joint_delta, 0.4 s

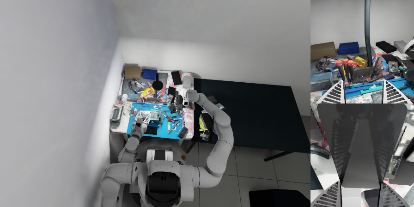R joints 5 -32 -98 -62 -62 23 33, 767 -190 68, 60 2 -80, 6 100 7, 64. L joints 108 10 10 -156 0 50 2, 466 134 203, 90 -17 -40, -21 -98 -5, 63. Camera -100 38 1399, 48 2 -87, 5 -100 1

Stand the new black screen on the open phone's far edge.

R502474541450589489594496 L387572576558553541507491
